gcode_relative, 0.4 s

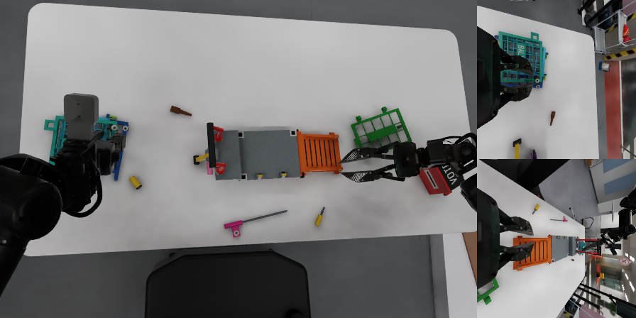R 405 -216 57, -4 85 -53, 100 5 0, 22. L 480 345 45, 49 -5 -87, -8 -100 2, 26. Camera 300 194 843, 15 -18 -97, -3 -98 18

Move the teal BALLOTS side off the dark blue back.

T1 G91 G1 X-0.5 Y-0.3 Z0.5 A0.0 B0.0 C0.0 S22.2
T2 G91 G1 X1.5 Y-0.1 Z-0.1 A-0.2 B-0.5 C0.0 S0.0
